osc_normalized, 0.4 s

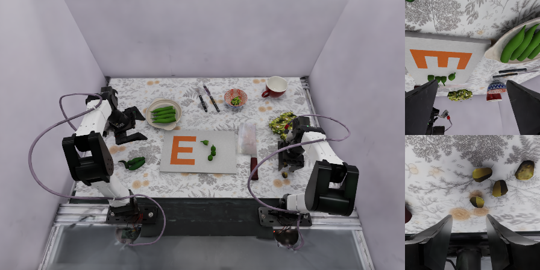R 191 -327 53, 10 3 -99, -9 -99 -4, 44. L 329 284 134, 13 -26 -96, 97 24 7, 92. Camera -198 2 934, 53 2 -85, 2 -100 -2

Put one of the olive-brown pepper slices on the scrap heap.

[-0.004, -0.001, 0.000, -0.006, 0.007, 0.007, 0.04, 0.000, 0.000, 0.000, 0.000, 0.000, 0.000, -0.99]
